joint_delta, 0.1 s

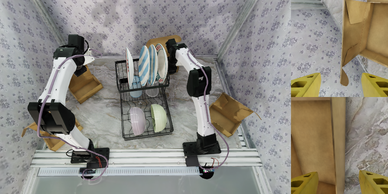R joints 12 141 129 -62 0 92, 530 -190 68, 27 5 -96, -95 -17 -27, 45. L joints -5 97 99 -61 -29 51, 410 357 264, 47 46 -75, -55 -51 -66, 45. Camera -141 9 852, 50 -3 -86, -6 -100 -1

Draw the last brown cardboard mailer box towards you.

R497517479549499492501 L500500500500500500501
